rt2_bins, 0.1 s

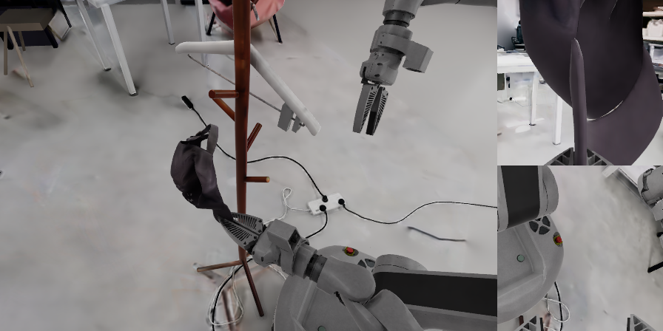R 269 -191 1041, -9 62 -78, 44 73 53, 58. L 500 131 897, 99 -10 -13, -9 -99 6, 3. Camera 263 450 1563, 30 -57 -76, -88 -47 1

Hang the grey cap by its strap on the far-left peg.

0 127 128 126 128 129 128 127 132 123 137 127 131 138 255
